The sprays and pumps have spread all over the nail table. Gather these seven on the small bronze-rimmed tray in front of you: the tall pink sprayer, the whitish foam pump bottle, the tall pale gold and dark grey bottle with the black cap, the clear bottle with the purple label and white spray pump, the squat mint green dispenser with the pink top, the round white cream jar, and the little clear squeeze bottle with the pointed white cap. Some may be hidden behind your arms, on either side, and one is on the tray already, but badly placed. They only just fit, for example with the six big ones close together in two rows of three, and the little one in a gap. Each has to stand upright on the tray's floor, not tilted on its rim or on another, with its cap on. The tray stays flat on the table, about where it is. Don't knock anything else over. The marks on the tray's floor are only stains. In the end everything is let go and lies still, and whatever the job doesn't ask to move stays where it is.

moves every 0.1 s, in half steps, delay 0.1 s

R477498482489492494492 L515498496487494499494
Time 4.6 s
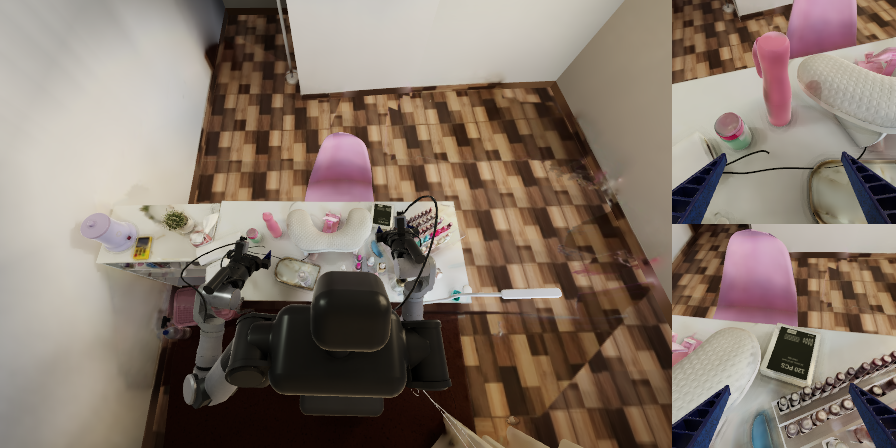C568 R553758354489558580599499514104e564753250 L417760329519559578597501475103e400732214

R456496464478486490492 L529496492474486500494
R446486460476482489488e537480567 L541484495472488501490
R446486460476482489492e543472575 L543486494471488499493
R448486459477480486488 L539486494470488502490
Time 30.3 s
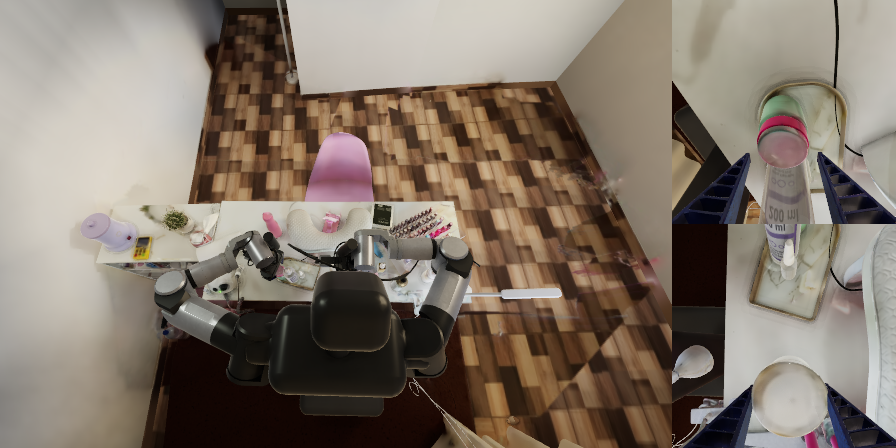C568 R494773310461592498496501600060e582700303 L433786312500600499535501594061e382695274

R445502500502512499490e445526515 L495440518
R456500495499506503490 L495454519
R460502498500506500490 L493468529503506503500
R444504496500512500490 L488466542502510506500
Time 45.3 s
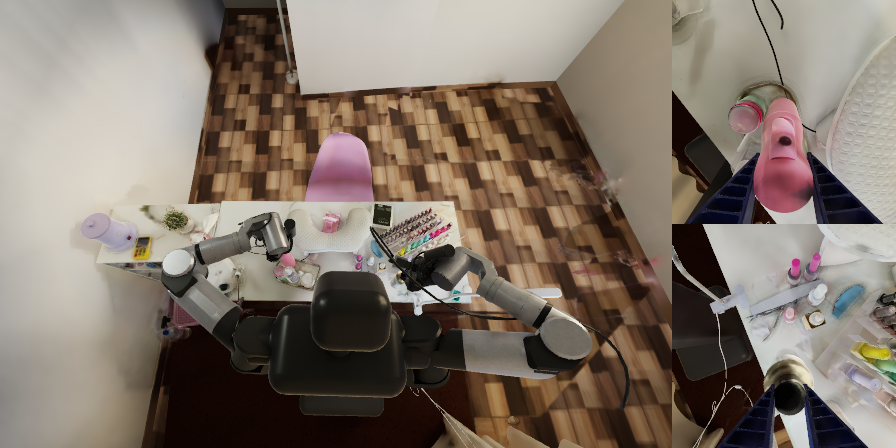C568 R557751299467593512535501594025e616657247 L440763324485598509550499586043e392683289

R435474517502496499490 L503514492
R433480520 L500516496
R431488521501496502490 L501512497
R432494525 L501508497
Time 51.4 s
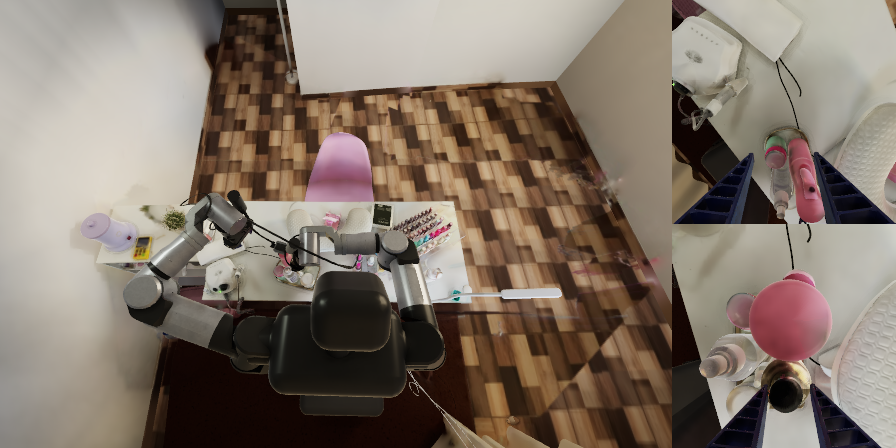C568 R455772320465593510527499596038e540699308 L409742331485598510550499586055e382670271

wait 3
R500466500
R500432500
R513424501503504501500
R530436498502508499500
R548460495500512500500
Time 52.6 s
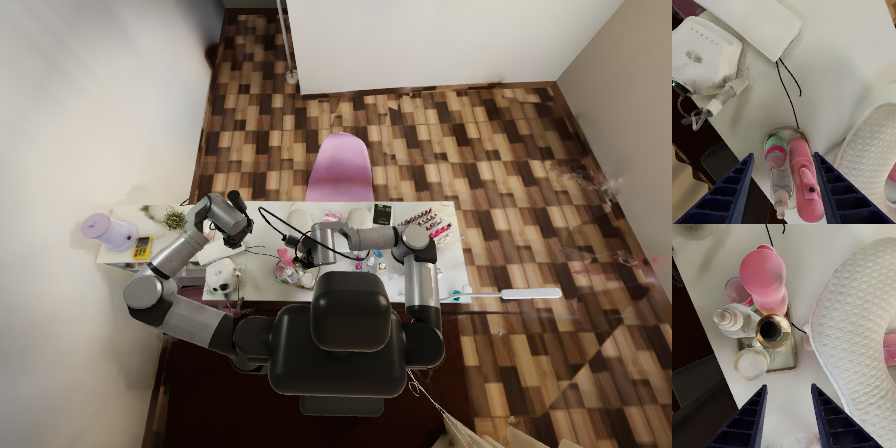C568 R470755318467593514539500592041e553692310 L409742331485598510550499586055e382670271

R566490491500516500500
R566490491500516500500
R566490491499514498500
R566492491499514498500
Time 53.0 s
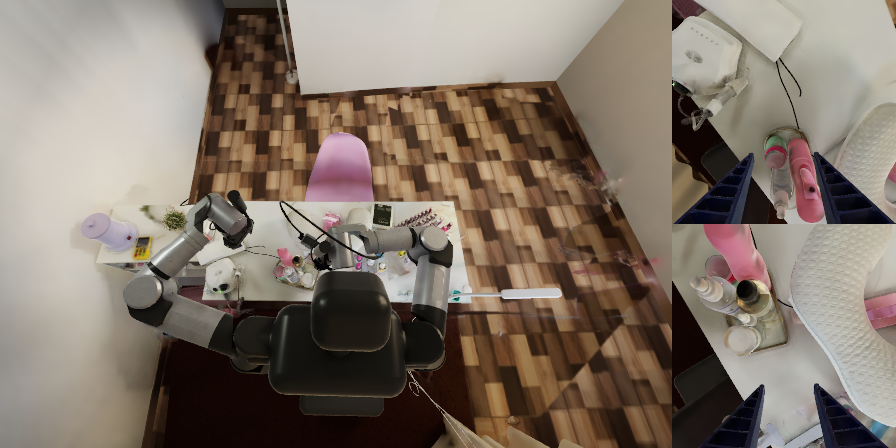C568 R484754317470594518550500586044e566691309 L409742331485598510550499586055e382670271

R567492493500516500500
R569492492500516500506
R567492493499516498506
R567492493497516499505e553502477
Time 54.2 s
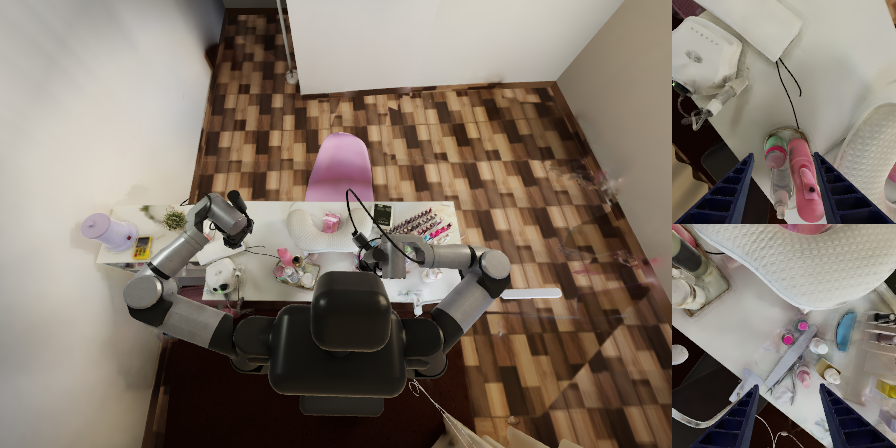C568 R527751313479595525578501563055e602686290 L409742331485598510550499586055e382670271

R567502493500516500500
R567500493500516500500
R567500493499518498500e540480437
R567502493497516499505e535476435
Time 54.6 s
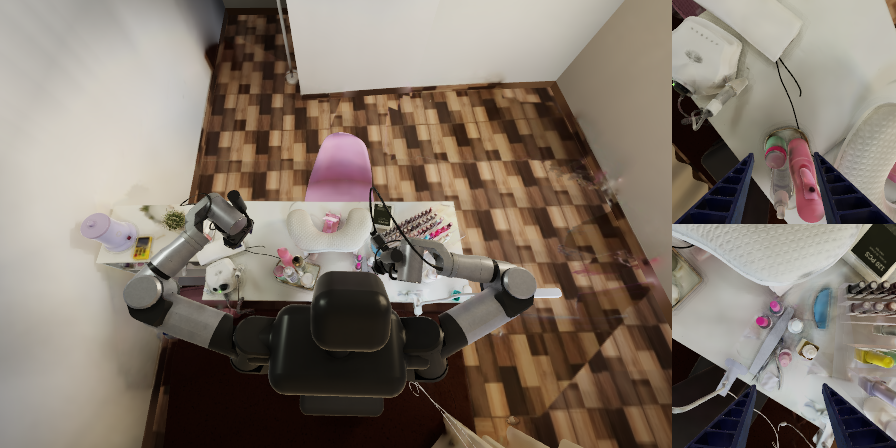C568 R541751312483595527585501553059e612681278 L409742331485598510550499586055e382670271

R567502493498516501505
R567500495499518498500
R569502492499518498500
R567502495500516500500
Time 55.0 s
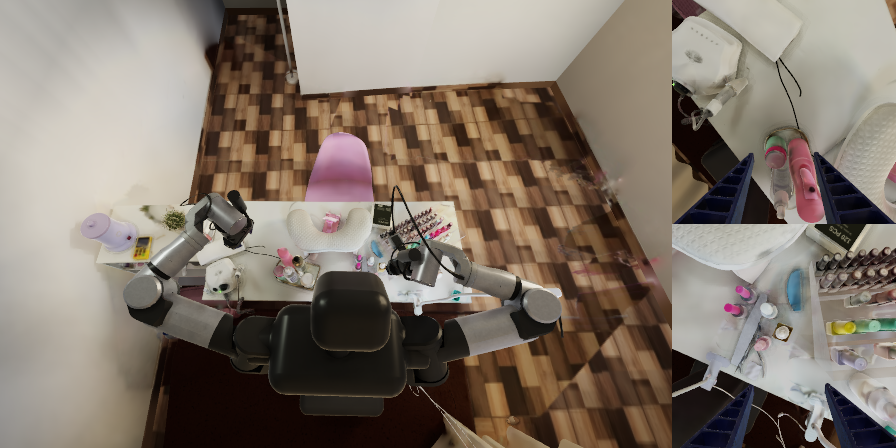C568 R555751311487595528591501542063e618673263 L409742331485598510550499586055e382670271

R569502494499516498500
R570502496499516498505
R572502495497514499505
R573502497497512499500
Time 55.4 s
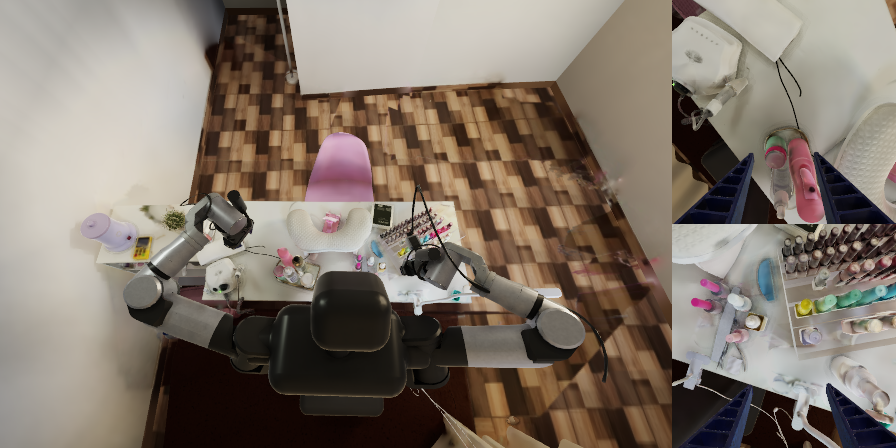C568 R568752309490595529595501533066e617660250 L409742331485598510550499586055e382670271

R574502499499512498500
R573502497499510498500
R571502498500510500500
R543502499500508500500
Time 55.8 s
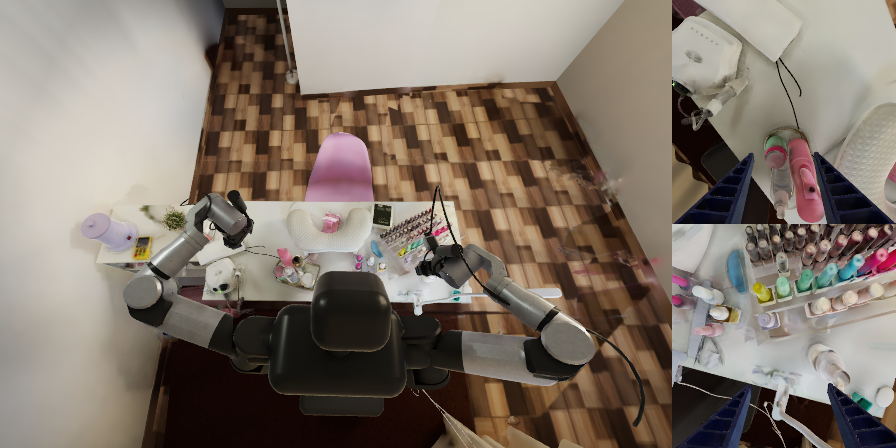C568 R583752309492595529596500527067e614651242 L409742331485598510550499586055e382670271

R537506499499508498500
R539508500500506500500
R543506499500508500500
R528504499500506500500
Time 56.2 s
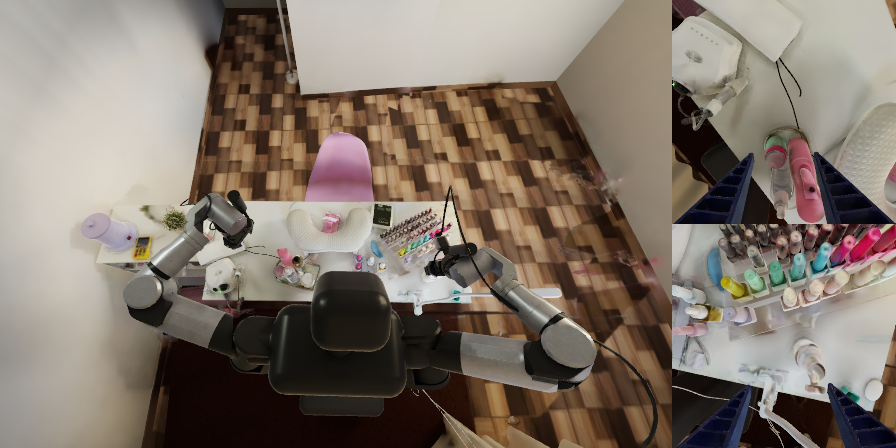C568 R591753308493596529597500522067e612649239 L409742331485598510550499586055e382670271

R520510500
R515516500
R515516500
R511512500
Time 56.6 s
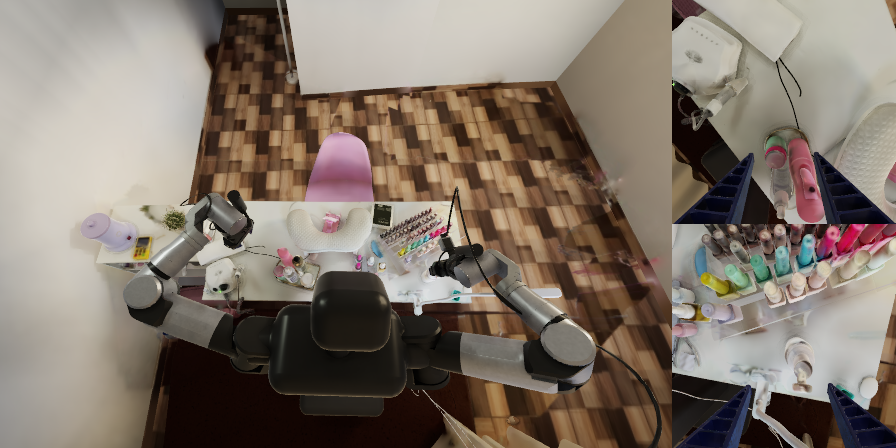C568 R595755308494596529598500521067e612649239 L409742331485598510550499586055e382670271

R511510500
R509510501
R510510502
R509510501
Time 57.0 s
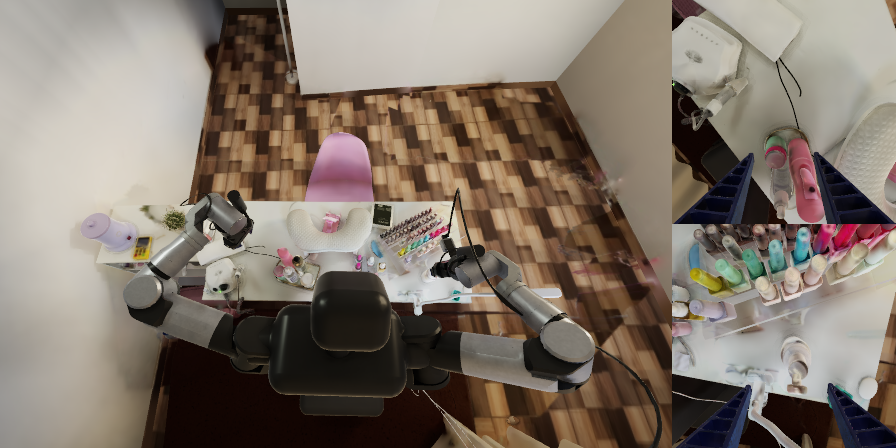C568 R596757308494596529598500521067e613649240 L409742331485598510550499586055e382670271

R509508501
R504504500
hold
hold
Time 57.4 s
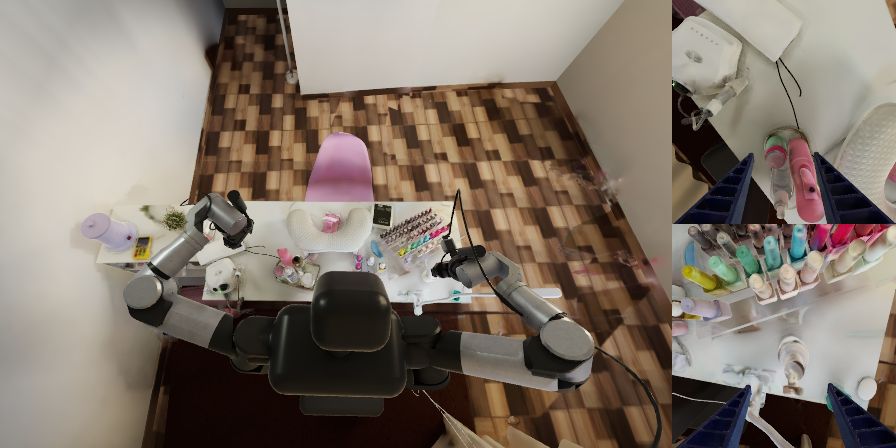C568 R597758308494596529598500521067e613650240 L409742331485598510550499586055e382670271

hold
R507522506
R514544512
R509556505
R504558500
R501558497
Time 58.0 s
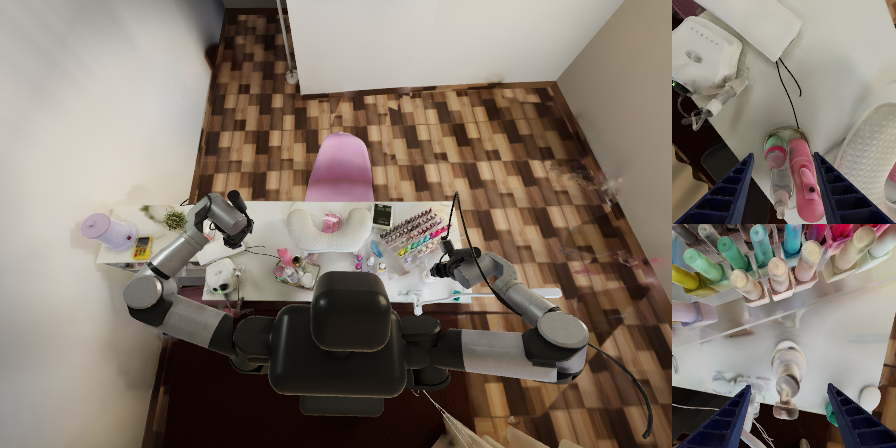C568 R599767310494595529598500521067e616655244 L409742331485598510550499586055e382670271

R501558497
R499558498
R501558497
R502540499498502501491
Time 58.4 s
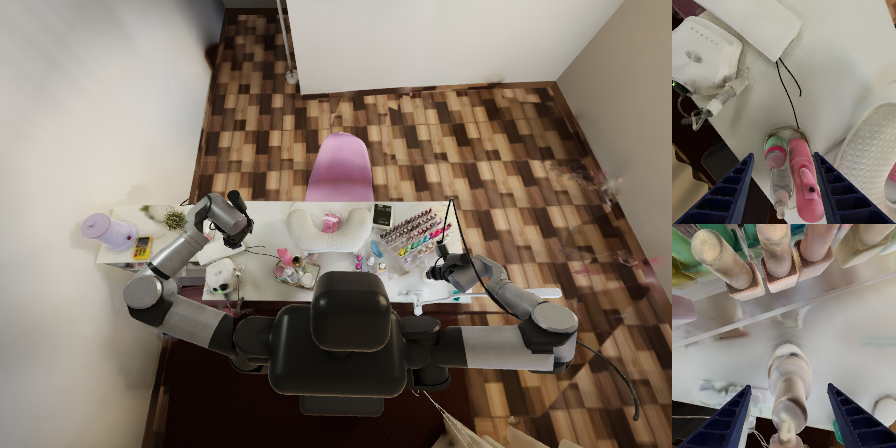C568 R599779310494595529598500521067e619663249 L409742331485598510550499586055e382670271

R502520499497502499491
R503508501499500498495
hold
R502500499500500500472
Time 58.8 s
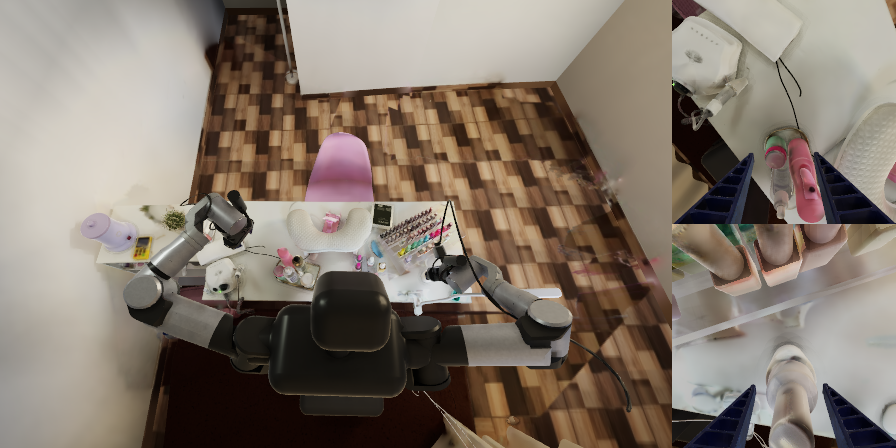C568 R599784309494596528598500520059e620667250 L409742331485598510550499586055e382670271

R502500499500500500472
R502500499500500500484
R502500499500500500490
R502500499500500500490
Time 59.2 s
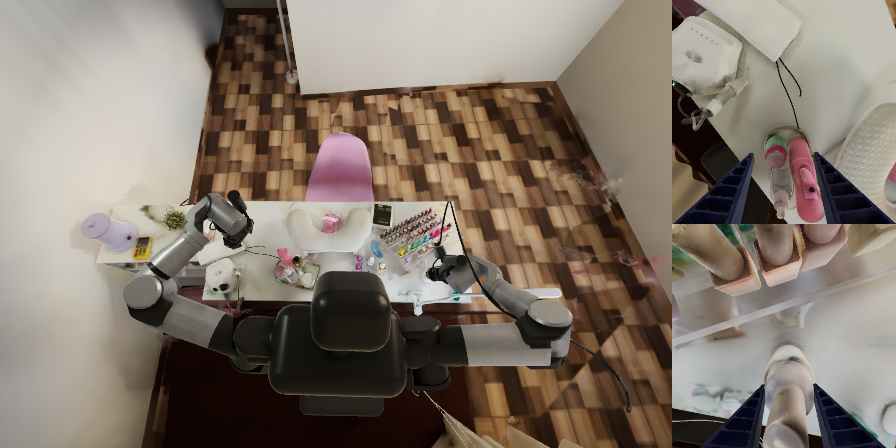C568 R599784309494596528598500521042e619666250 L409742331485598510550499586055e382670271

R502500499500500500490
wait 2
R500476500
R500450500
R496426506
R496418506
R496450506
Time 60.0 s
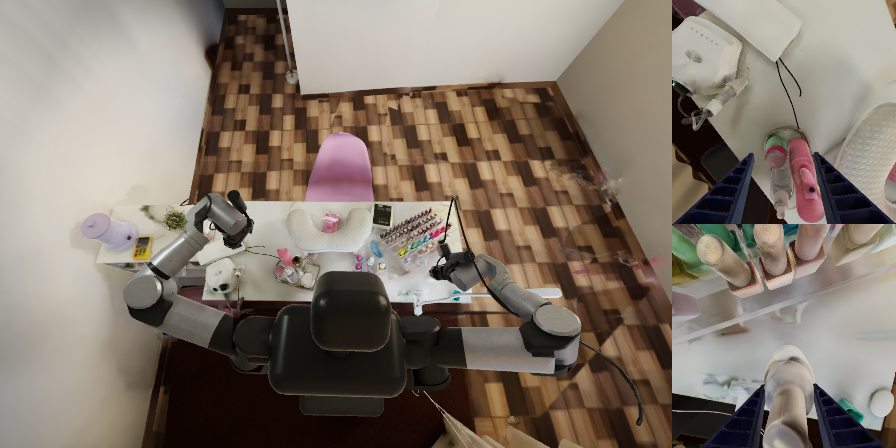C568 R600773309494596528598500520042e618660247 L409742331485598510550499586055e382670271

R496484506
R494498501
R496498502
R496498502
R496498502
R496498502
hold
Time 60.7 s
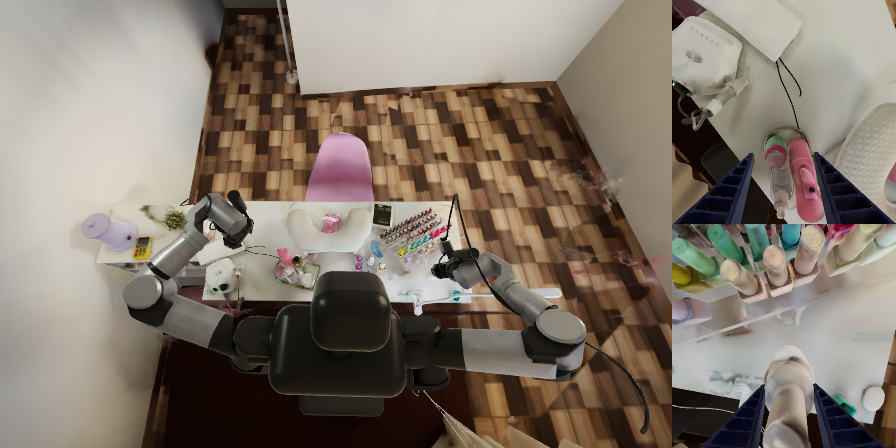C568 R599769309494596528598500520042e616656245 L409742331485598510550499586055e382670271

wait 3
R476490491500486500490
R454478479500470500490
R443474474500464500490
R443474474500464500490
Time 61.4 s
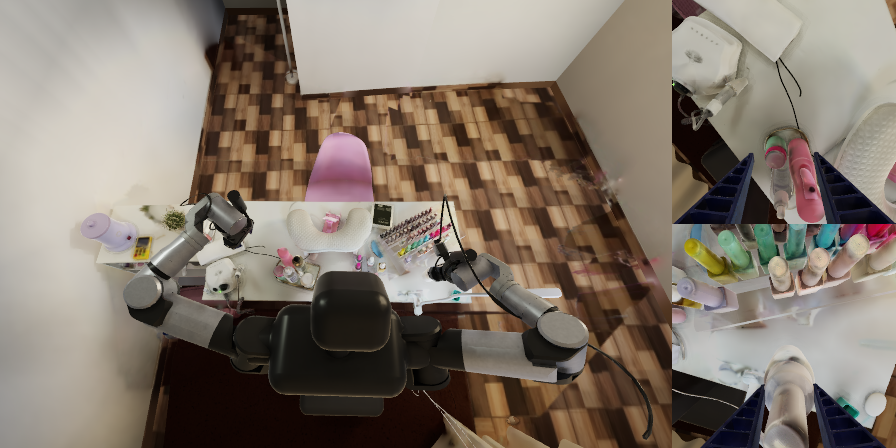C568 R593766307490596527594500534042e615654243 L409742331485598510550499586055e382670271

R442476477500464500490
R442476477500464500490
R440478482498464501490
R439480485500466500490
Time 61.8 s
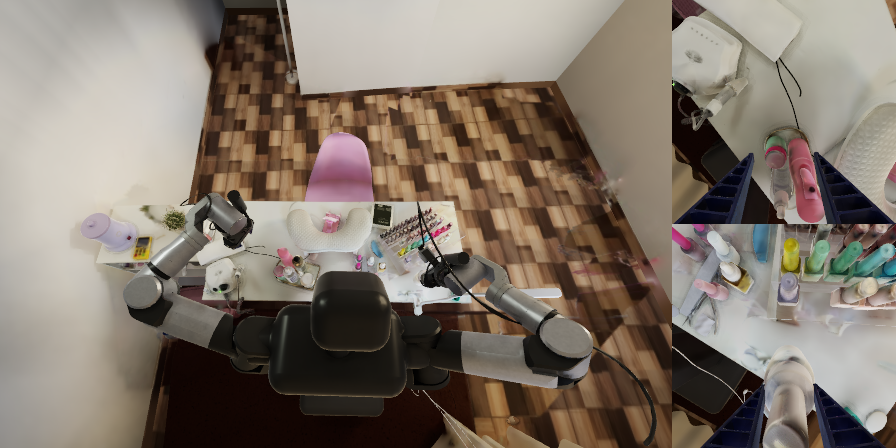C568 R581761302483596523581500558042e614652242 L409742331485598510550499586055e382670271

R435484491500468500490
R434490494500470500490
R431492501500472500490
R431492501500472500490
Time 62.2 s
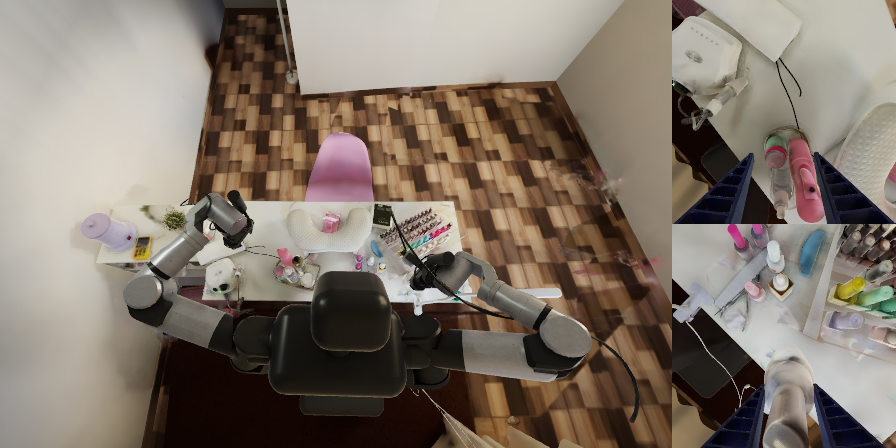C568 R568758300479596518566500575042e616656245 L409742331485598510550499586055e382670271

R430494509501472502490
R432496510501474502490
R432496514501484502490
R434496518
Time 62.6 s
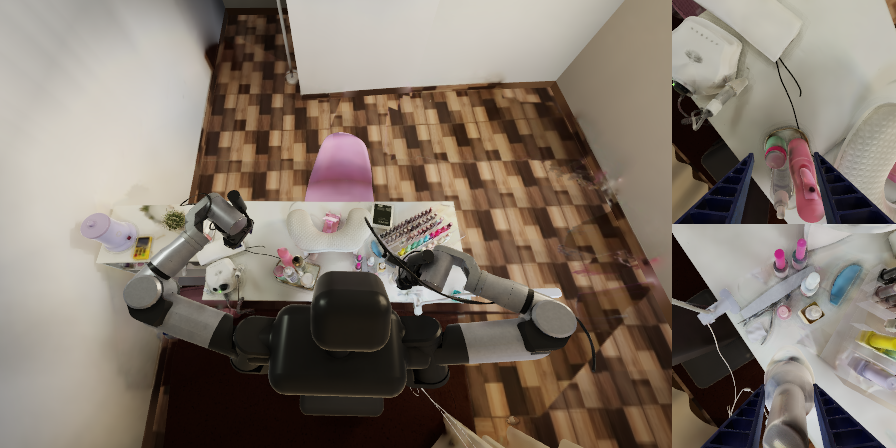C568 R554757300476596513552501586042e618668257 L409742331485598510550499586055e382670271

R434498520
R433498522
R435500521e461572582
R436500523e453564579
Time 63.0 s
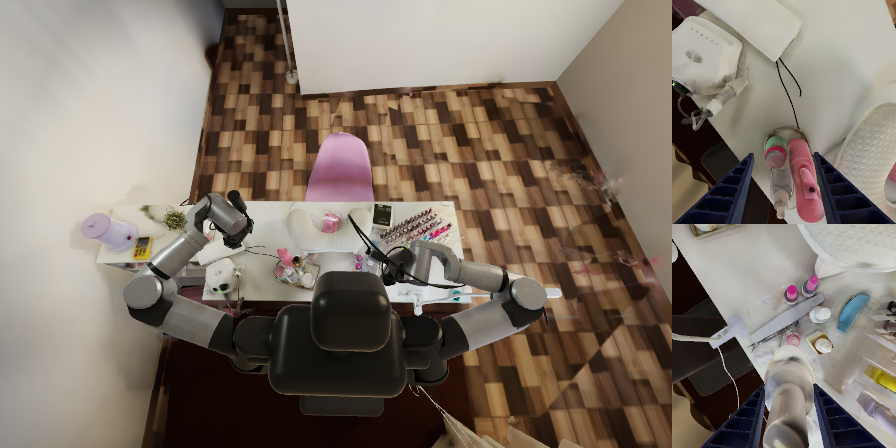C568 R540757304475596513550501586042e614682274 L409742331485598510550499586055e382670271

R434500524
R436500523
R438502522
R438504522
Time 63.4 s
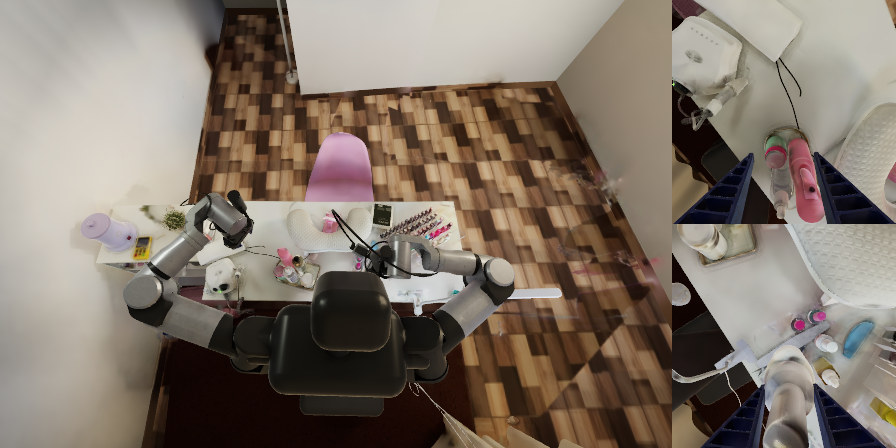C568 R527757309475596514550501587042e603692288 L409742331485598510550499586055e382670271

R437508521
R436512519
R440518517
R442526516
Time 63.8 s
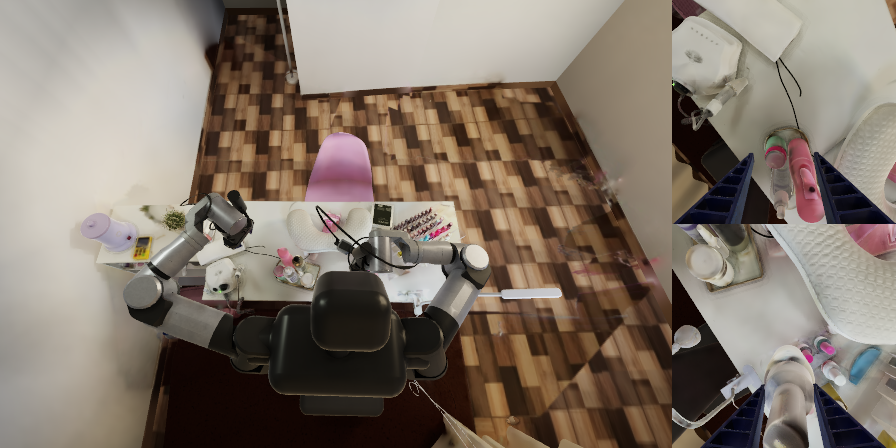C568 R513758313475596514550501587042e591697298 L409742331485598510550499586055e382670271

R445534513
R447538510
R449542507
R449544507
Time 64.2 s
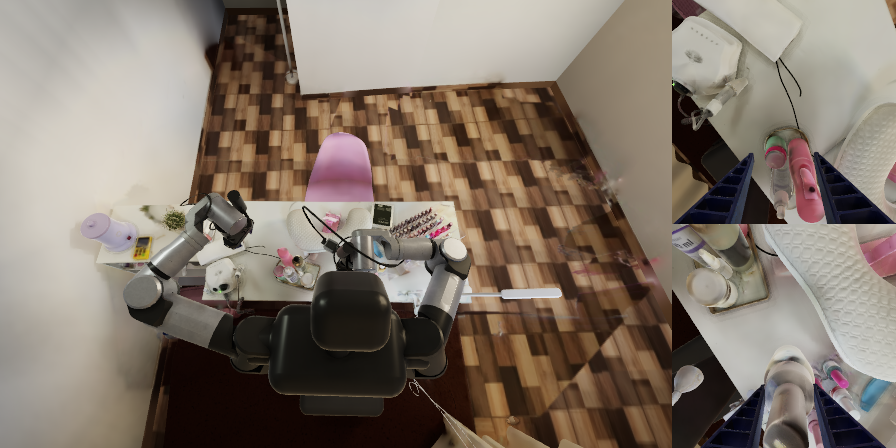C568 R502765315475596514550501587042e579702303 L409742331485598510550499586055e382670271

R447542508
R446540506
R443536505
R441532504
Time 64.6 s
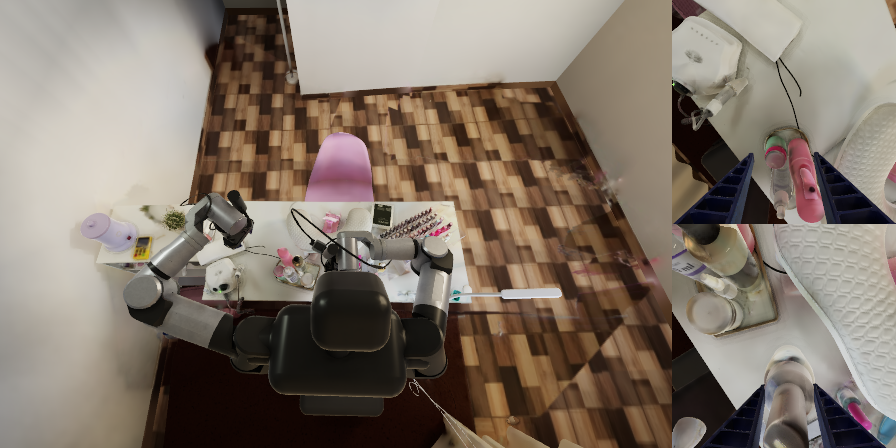C568 R490773317475596514550501587042e569707305 L409742331485598510550499586055e382670271

R464518502
R470512500
R461512501
R461512500
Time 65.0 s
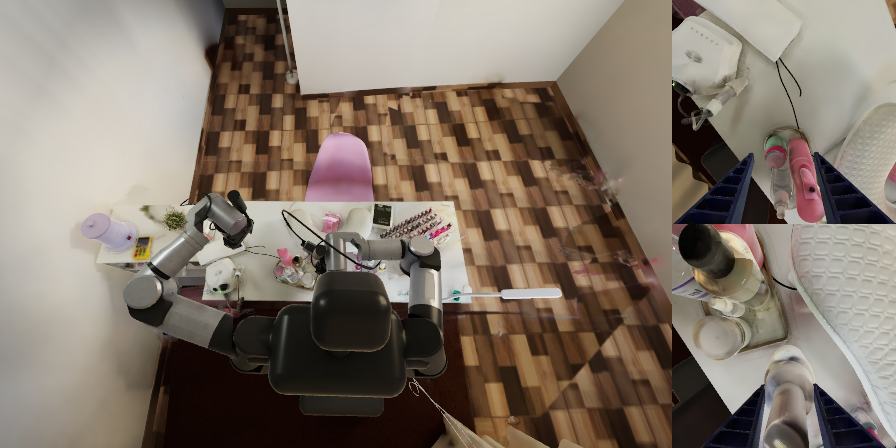C568 R481777317475596513550501587042e560709306 L409742331485598510550499586055e382670271

R479508502
R483506501
R478506501
R478506499
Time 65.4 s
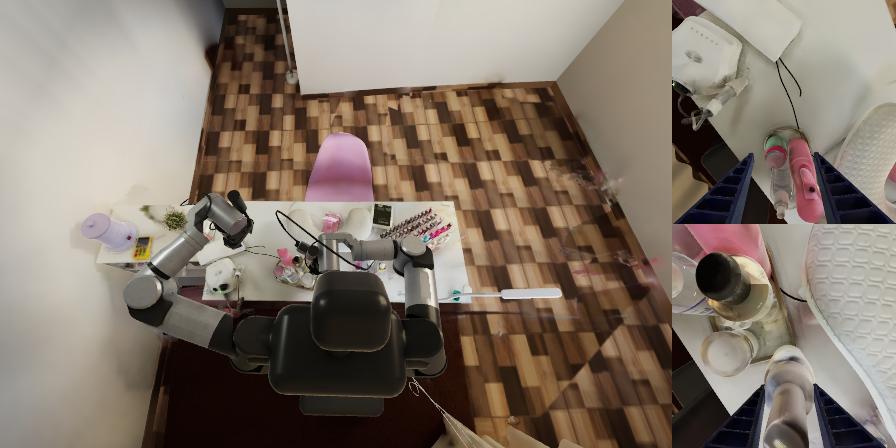C568 R476778317475596513550501587042e555710306 L409742331485598510550499586055e382670271

R483506501
R487506499
R487504501
R487504501
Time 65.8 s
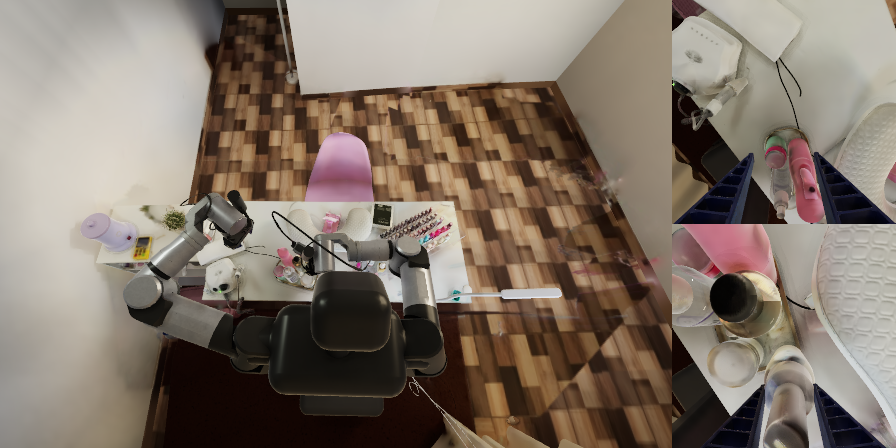C568 R473779316475596513550501587042e551710306 L409742331485598510550499586055e382670271

R487504501
R488504498
R494502501
hold
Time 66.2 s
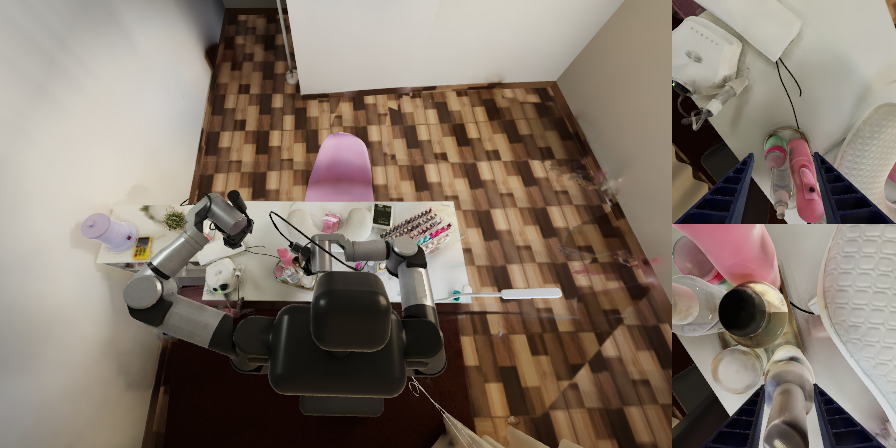C568 R471779316475596513550501587042e549710306 L409742331485598510550499586055e382670271

hold
hold
R491504499501500497490
R484506498
R484506498
